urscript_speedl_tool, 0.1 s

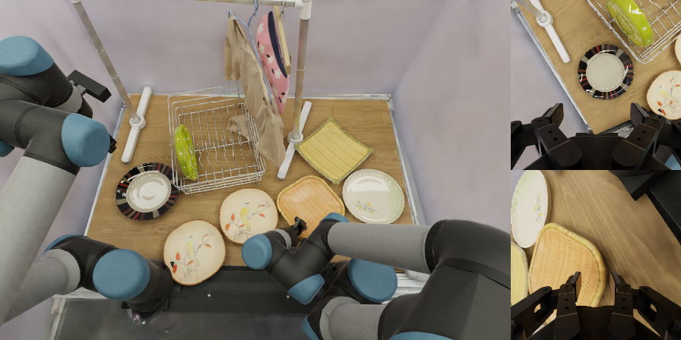R 128 934 269, 48 79 38, -41 58 -70, 38. L -407 624 422, -5 100 8, 85 9 -51, 85. Camera 981, -1 88 47, 100 1 0

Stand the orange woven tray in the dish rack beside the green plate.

speedl(in_tool([-0.001, 0.005, 0.026, 0.00, 0.00, 0.00]), a=5) # right
rq_move(140) # right
speedl(in_tool([0.000, 0.000, 0.000, 0.00, 0.00, 0.00]), a=5) # left
rq_move(0) # left
